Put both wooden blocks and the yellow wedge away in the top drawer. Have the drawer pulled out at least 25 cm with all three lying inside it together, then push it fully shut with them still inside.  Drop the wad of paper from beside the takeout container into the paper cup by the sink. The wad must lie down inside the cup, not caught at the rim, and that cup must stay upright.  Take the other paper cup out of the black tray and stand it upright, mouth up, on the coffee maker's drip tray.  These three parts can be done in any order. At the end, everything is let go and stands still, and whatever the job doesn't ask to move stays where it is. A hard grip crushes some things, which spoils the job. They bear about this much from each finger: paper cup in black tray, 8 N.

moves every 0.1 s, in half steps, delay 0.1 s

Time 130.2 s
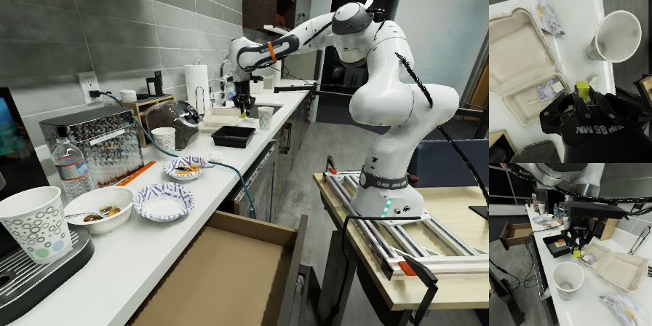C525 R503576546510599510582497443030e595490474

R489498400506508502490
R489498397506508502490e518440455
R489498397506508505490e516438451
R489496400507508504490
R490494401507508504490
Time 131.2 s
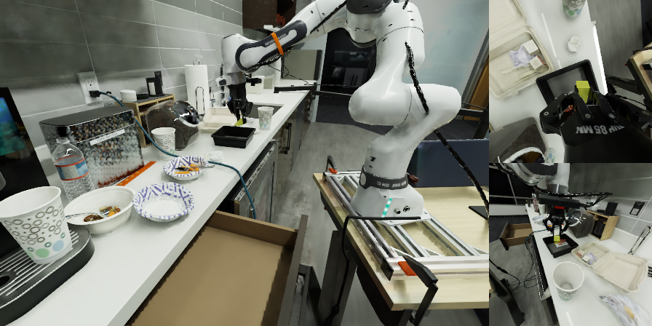C525 R499575509512599509580496440030e598475462

R485492402508506507490e497450436
R483490403509506505490
R485488405509508505490
R482490405509508505490
R482490405509506505490
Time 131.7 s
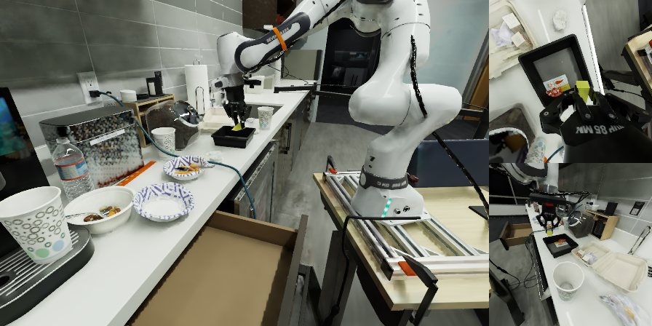C525 R497575490512599508578495438030e597469454

R481492406508506507490
R481492406508506507490
R478492407509508508490e491466437
R477490408509508508490e491466437
R477490408509506508490
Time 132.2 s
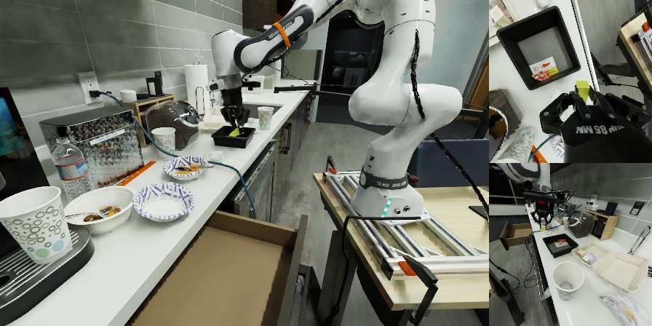C525 R495575471513599508577495437030e596465447

R477490408509506508490
R475490410509506508490
R474492408508506509490
R475494407506506508490
R475494407506506508490
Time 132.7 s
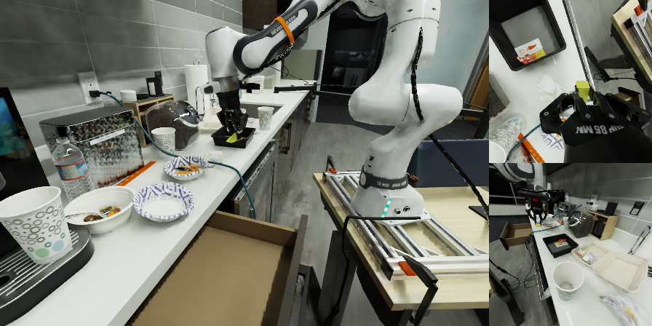C525 R494575453514599509576495435030e594461440

R476496405506506508490
R475498404506506511490
R475500401506506511490
R477504398505506510490
R479506397505506510490
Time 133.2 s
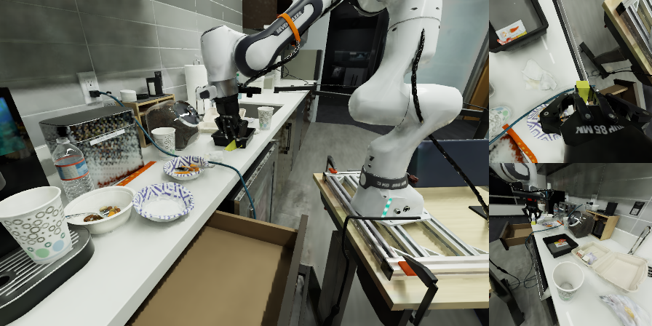C525 R494576436515598509575495434030e593459435

R480506398505506510490
R482508399505506510490
R484510399505506510490
R486512398504506511490
R489514397505504512490
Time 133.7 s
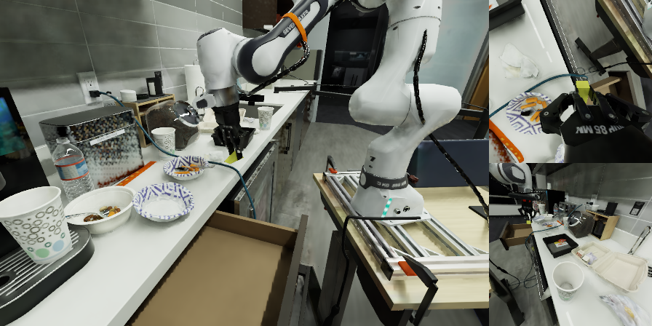C525 R496579418516598509573495432030e590458430

R491518397504504511490
R493518398504504511490
R496520398504504511490
R497522400505504510490
R499522398505504510490
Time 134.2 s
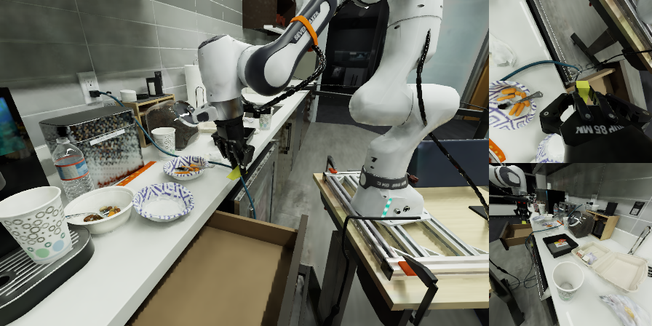C525 R499584401515598509572495431030e588457423

R497524400505504510490e487492417
R496526401505504512490e491494397
R495528403505504512490
R490530404506504511490
R485536407509502511490e518516299
